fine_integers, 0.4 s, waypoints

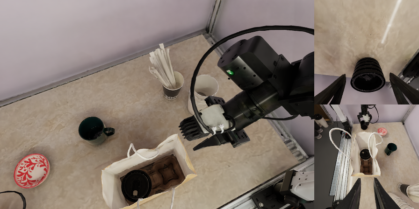R 225 -125 344, 0 70 -71, 100 -2 -1, 29. L 216 437 89, -2 0 -100, -97 -24 2, 94. Camera 153 -1 762, 39 -18 -90, -42 -91 0
22489,-12520,34424,-17797,-17457,-7207,2891,21561,43717,8921,24636,-19363,-281,9409

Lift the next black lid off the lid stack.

22476,-12517,34425,-17797,-17455,-7203,2804,21312,43984,7768,24632,-19275,-291,9418
